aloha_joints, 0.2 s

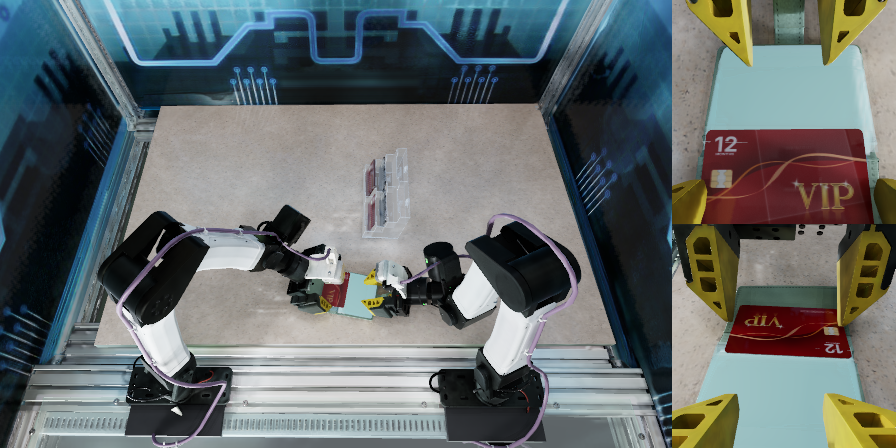R joints 25 103 11 55 -50 -32, 195 -70 28, 13 91 -38, 99 -13 2, 41. L joints -38 102 45 -8 38 52, 210 12 23, -12 -68 -73, -99 17 0, 85. Camera -169 -12 933, 51 1 -86, 1 -100 -1
[-0.660, 1.783, 0.788, -0.141, 0.658, 0.914, 0.91, 0.431, 1.800, 0.196, 0.955, -0.879, -0.559, 0.44]

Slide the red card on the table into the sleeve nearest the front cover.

[-0.679, 1.795, 0.791, -0.106, 0.657, 0.890, 0.87, 0.427, 1.797, 0.198, 0.920, -0.880, -0.569, 0.45]
